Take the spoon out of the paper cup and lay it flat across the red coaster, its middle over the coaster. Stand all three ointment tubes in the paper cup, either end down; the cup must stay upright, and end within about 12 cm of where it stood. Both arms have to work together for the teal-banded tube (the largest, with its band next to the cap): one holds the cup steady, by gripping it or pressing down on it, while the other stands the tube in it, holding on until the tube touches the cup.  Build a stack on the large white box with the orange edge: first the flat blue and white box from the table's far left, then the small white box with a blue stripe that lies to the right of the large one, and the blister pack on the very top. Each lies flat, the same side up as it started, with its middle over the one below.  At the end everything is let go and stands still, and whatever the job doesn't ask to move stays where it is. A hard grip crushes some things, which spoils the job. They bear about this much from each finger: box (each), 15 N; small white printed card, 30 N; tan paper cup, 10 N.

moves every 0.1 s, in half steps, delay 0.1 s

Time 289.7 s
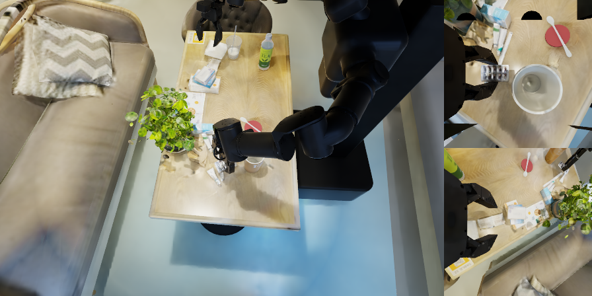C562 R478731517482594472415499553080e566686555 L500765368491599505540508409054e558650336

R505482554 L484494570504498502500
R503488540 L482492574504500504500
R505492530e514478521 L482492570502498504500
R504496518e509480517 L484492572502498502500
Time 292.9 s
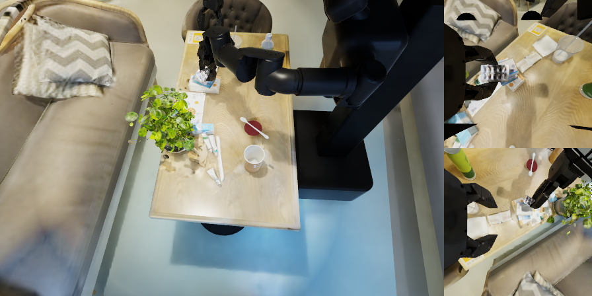C562 R479727529481594473415499553080e571677563 L477745480476593527553536423054e534657395

L491502537510494501500e501530514
L495502541510494499500e501532514
L500504526506496498500
L500508518504498500500
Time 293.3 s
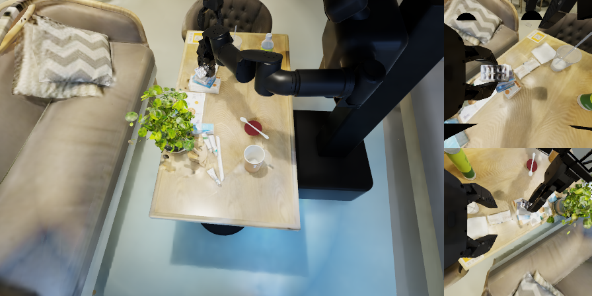C562 R479727529481594473415499553080e571677563 L475745486475591532556540428054e534661397

L497514514
L499518514
L499512512502498500500
L501512506e502526500
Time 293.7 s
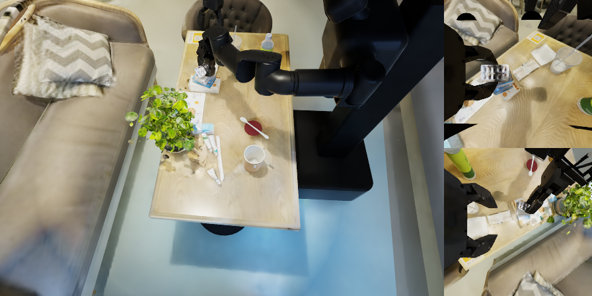C562 R479727529481594473415499553080e571677563 L475747488474591532557541429054e534663399

L500514504e502528498
L504516504
L500514502
L500510502
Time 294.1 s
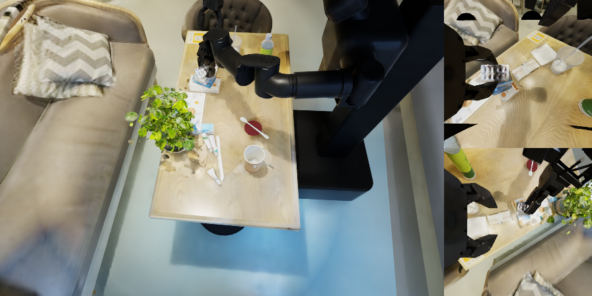C562 R479727529481594473415499553080e571677563 L474749488474591533557542429054e534667399

L502506504500500502515
L502504504500502502515
L502502502500502500512
L498502500500500500505
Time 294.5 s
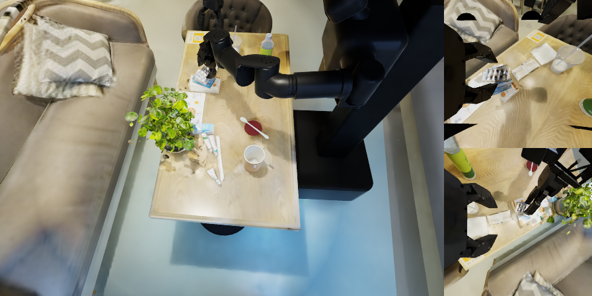C562 R479727529481594473415499553080e571677563 L475750489474591533557542429065e534667399

hold
hold
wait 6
R505504484498492498500 L503476494
R511508465494486495500 L507452487
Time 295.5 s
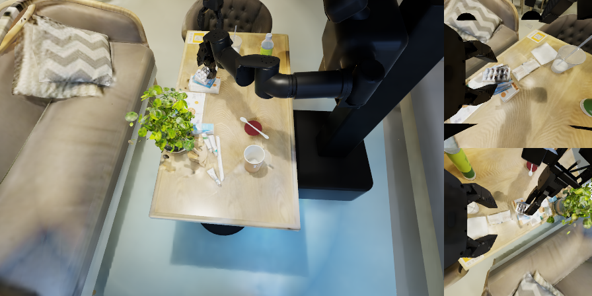C562 R479727528482594472415499552080e570678563 L475750488474591533557542429068e534667398

R518512446489480491500 L509452467
R519514438489476489500 L514470453
R519516434489476489500 L517494440493504511500
R516516432489480489500 L517504440488510521500
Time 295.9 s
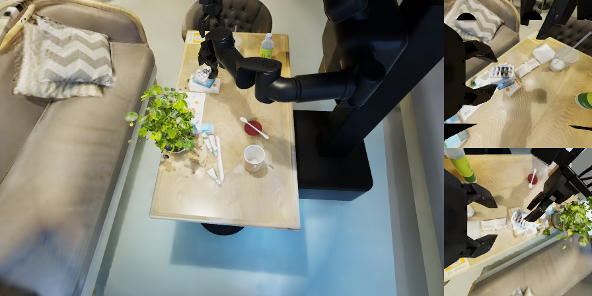C562 R483729517492593464408507539080e568679561 L477744481473591532556542429068e534662390

R516516430489482491500 L521512438482516526500e505486445
R518516428489484491500 L516516432480516526500e506486449
R518518430489484491500e484502481 L518518432480516524500
R518520430489486493500e484502481 L514516431480518522500
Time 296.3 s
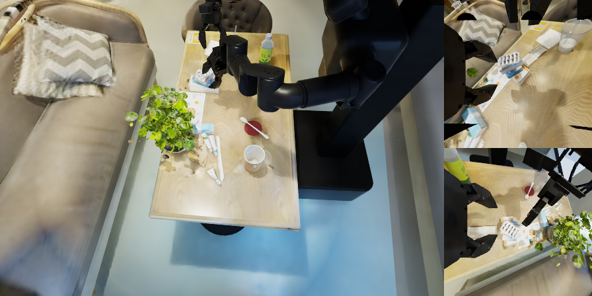C562 R486732503503590456405516526080e565681557 L479746468459588524541542419068e535659379

R515516435492488495500 L512518429480518520495
R516516430492488495500 L508518427479516518495
R518518430491488493500 L508518427481518514495
R518518430491490493500 L506516425481518512500
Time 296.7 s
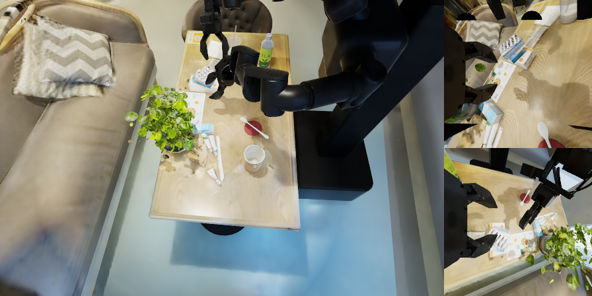C562 R489735489511587451403521516080e562682552 L481750455449584518524534409064e536655372

R518518430490490495500 L504516425481518512494
R518520430490490495500 L504516427483518509495
R518518430492492495507 L502518426483520507494
R516518428492492495507 L502516426483520507494
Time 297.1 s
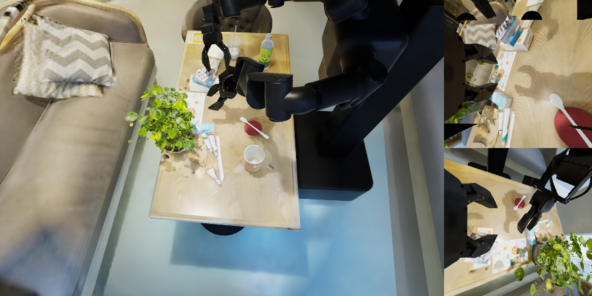C562 R493738476517583446403525508081e559686546 L482754440445582515508523403058e539651365

R518518428492492495506 L502514424484520505494
R520520430492494495500 L502514424484522503494
R520518430490494495500 L500512424484520503494
R518518430490494497500 L500512426486520503494
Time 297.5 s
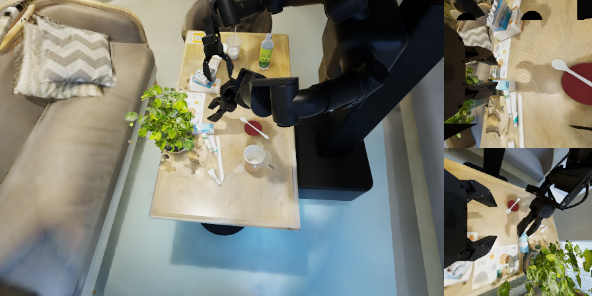C562 R496741461522579443404528501087e557690539 L482757426444582514491511401051e542647359

R518518432492494497500 L500512426488522501494
R520516430492494497508 L502512424488522499494
R520518430490494497508 L498510424486522501494
R522518430490496497506 L498510424488524499494
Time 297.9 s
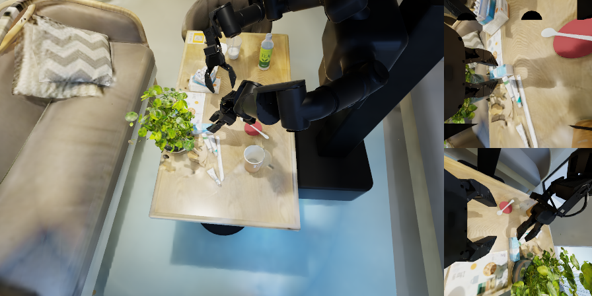C562 R499744448526575439404529495090e556694532 L483760412446583517474502404044e546644353

R522518432492496497500 L500510424490524497494
R522518432490496497500 L499506420490524499494
R522518432490496497500 L501506422492524497494
R524520432490498497500 L503508421492526495494
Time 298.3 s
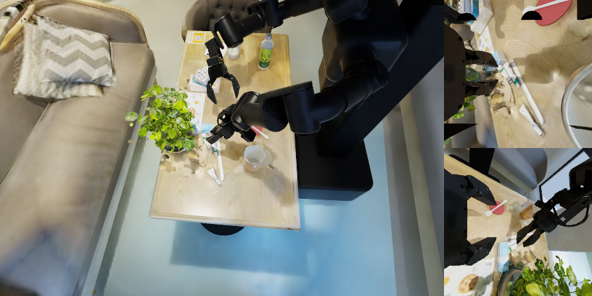C562 R503748434529570435405530490094e556698525 L484762398451585521455496411037e550641348

R524516430490498499500 L501506422492526497494
R528518431490498499507 L505506421494528497494
R528516431490498499507 L508506423496528494494
R528518433490500499506 L508506423495530492495
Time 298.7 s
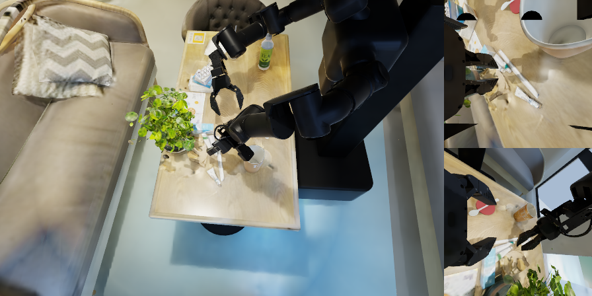C562 R508751420529566430405529487096e557702518 L485764384460587527436495424030e554639343

R528516433488500499500 L508506423497532492500
R531516435488500501500e510516479 L508506423499532494500
R533518435488500501500e510514481 L510506423499532494500
R535520439488500503500 L512506425499520494500
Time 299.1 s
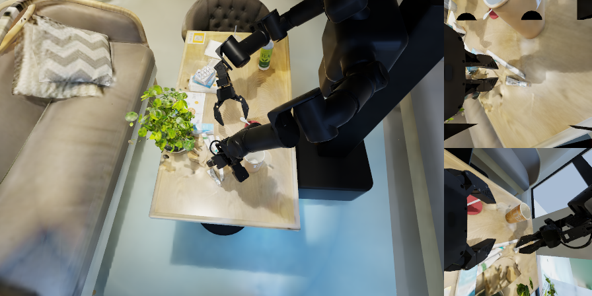C562 R513753407528560425405526485101e560706513 L488766370474590535418498443026e557639340

R539520435488502503500 L512506425500510498500
R541518436488502503500 L516508428502506498500
R543516436486502505500 L515508437
R541518440485504507500e526524494 L511508445
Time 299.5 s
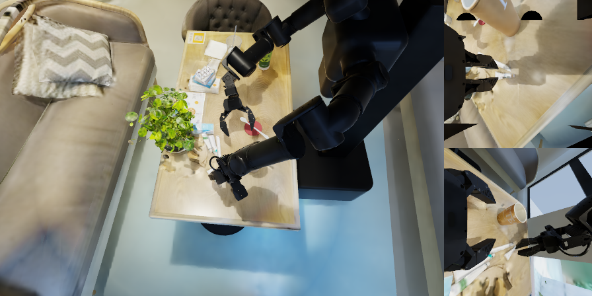C562 R519757394525554420403521485101e564711509 L491768356479590537413501451026e560642336

R540516448487504507500e522520498 L512508455
R529516467492502505500 L507504467
R526512474492504505500 L503500484
R522510474491506507500 L500498496
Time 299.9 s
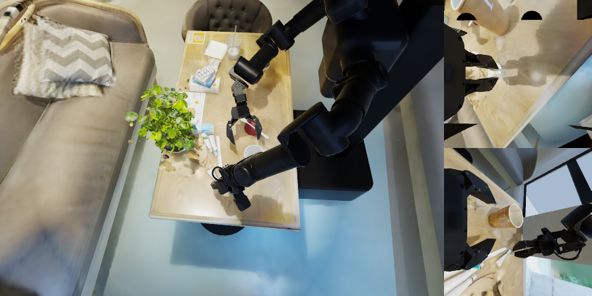C562 R525759385519548414402515486101e568715507 L493770348479590537413501450026e563644334

R524510478491504507500
R519510482493504507500e507504509
R515508487494502504500e499500510
R511508493498500504500
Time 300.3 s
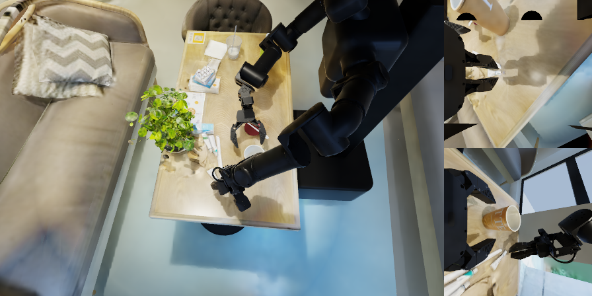C562 R528760380514543411401509489101e572718508 L493769347479590537413501450026e563644333

R504504496
R507504493496504504500
R507504491493506509500
R513510493493504509500e509506511
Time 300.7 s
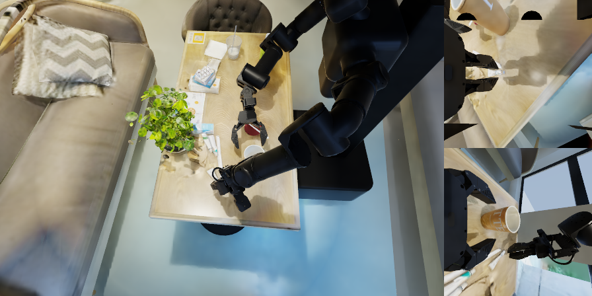C562 R529760379510541409401504491101e573718509 L493769347479590537413500450026e563644333

R511510493493504507500e505502510
R506510498
R502506500
hold
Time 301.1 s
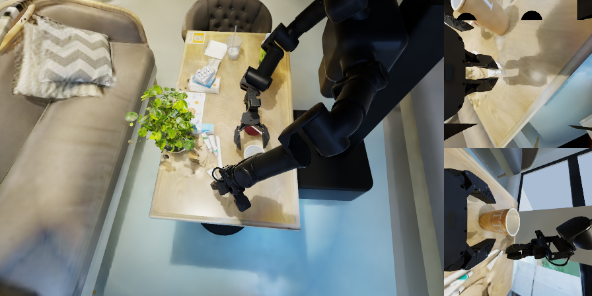C562 R530761377506538408400500493101e574719510 L493769347479590537413500450026e563644333

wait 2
L496512504
L495526508498498502500
L495534510
L497534512
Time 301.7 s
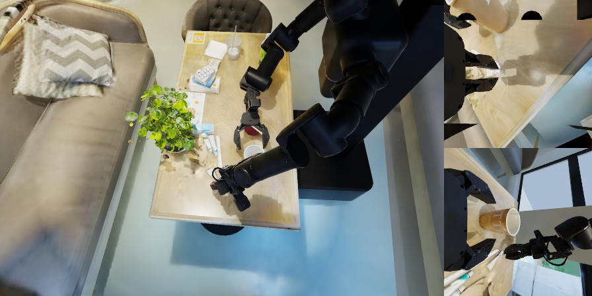C562 R530761377506538408400500493101e574719510 L493772348478590537414499449026e562646334

L495526506
L496518502
L496508500500500500492
L498504500500500500492
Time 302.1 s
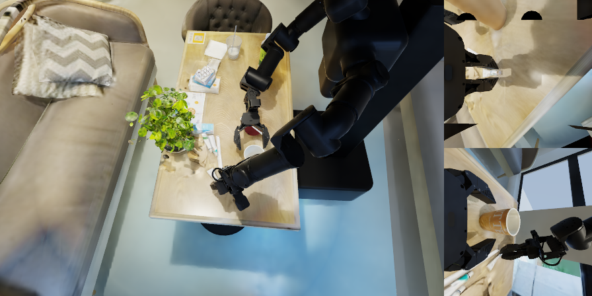C562 R530761377506538408400500493101e574719510 L492777350478590537414500449025e560648335

L498502500500500500485
L498500500500500500487
L498500500500500500489
L500500500500500500490
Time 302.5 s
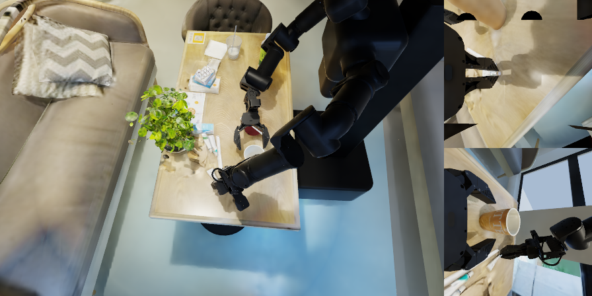C562 R530761377506538408400500493101e574719510 L492777350478590537414500450015e559649335

L500500502500500500494
L500500502500500500494
L505472490500500500494
L512444479
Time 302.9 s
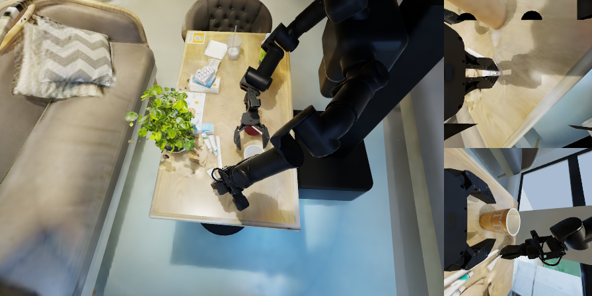C562 R530761377506538408400500493101e574719510 L492776350478590537414500450015e560648335

L510440475
L508450481
L507474489
L502490496
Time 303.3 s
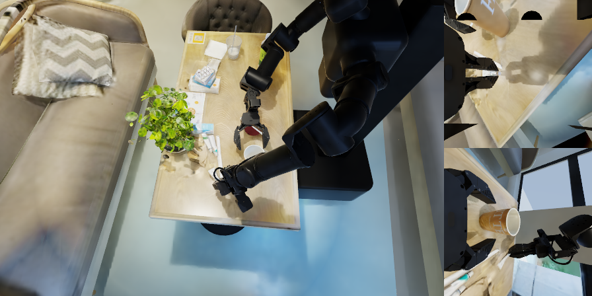C562 R530761377506538408400500493101e574719510 L494766346478590537414500450015e565641332

hold
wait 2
R499504494500506500500 L502498500498490496490
R499508486500512500500 L502494500495480492490
R504510478500514500500 L501486506493472493490
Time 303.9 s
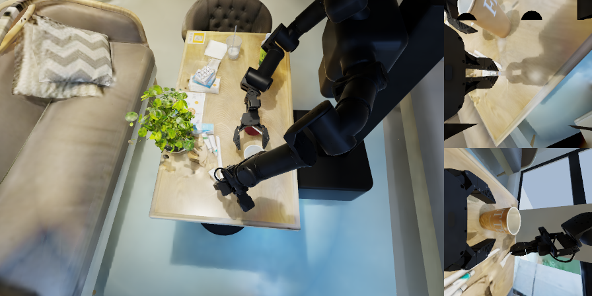C562 R530762377503538408400500496101e575720509 L495766345478591535417501445015e565640333

R504510474500516500500 L501480508493466493490
R504508474500516500500 L505478514495466490490
R506508475500514500500e505504488 L505476516497466490490
R504508478500514500500e501500490 L507474515497464490490
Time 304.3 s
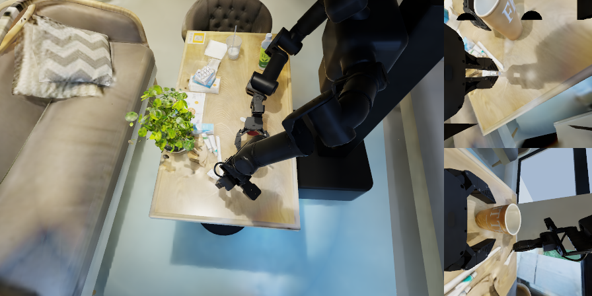C562 R529764372492538408400500509101e578722506 L496763346477594526434504425015e564634336

R504508480500512502500 L507472515497464490490
R502506480500510502500 L507470517499464490490
R504508482500510500500 L507468517501464490490
R503506484500510500495 L507466517501466490490
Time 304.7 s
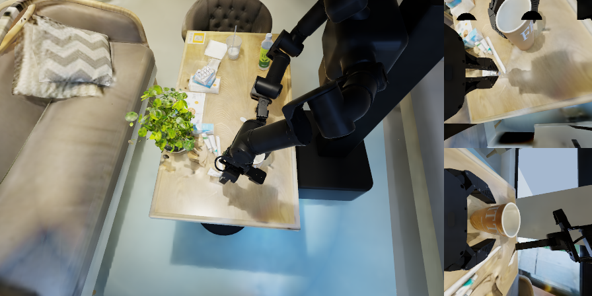C562 R529765368484538409402500517101e580723504 L499757350479596519458508410015e563630339

R505508488500508500495 L503464516501466490490
R503504494500504500495e492494499 L503464516503464490490
R502502498500502500494e484492503 L503464514505464490490
R496500500500500502494 L505462514505464490490
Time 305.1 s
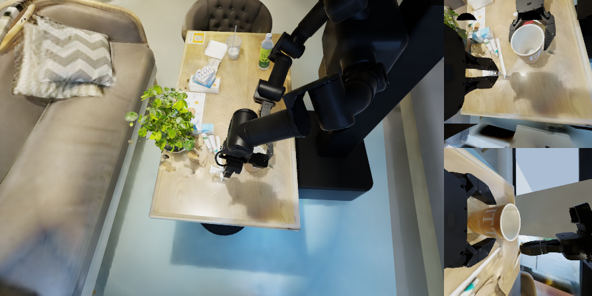C562 R530766366480538410403501522096e581723502 L502751354483597517484514402015e563626342

R498500502500500502494 L505462512505464490490
R500500502500500502494 L507462511507466487490e502492502
R500498500500500500494 L507464509509466487490e502494502
R498500500500500500494e484492503 L507464513511466487490
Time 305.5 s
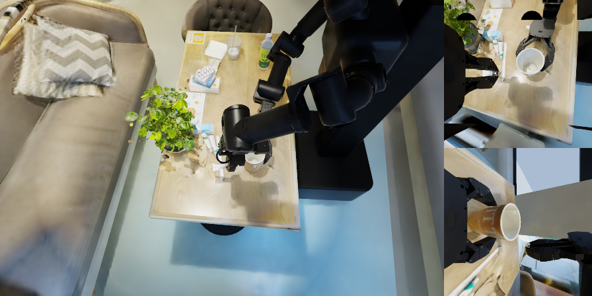C562 R530767366479538410403500522089e579723502 L504744358488598519512520403015e563624343

R498500500500500500494e482490504 L513464509511466485490
R498502502502500502494 L515466511511466485490
R500500500500500500494 L517468509511468485490
R500500500500500500495 L523468510513470483490
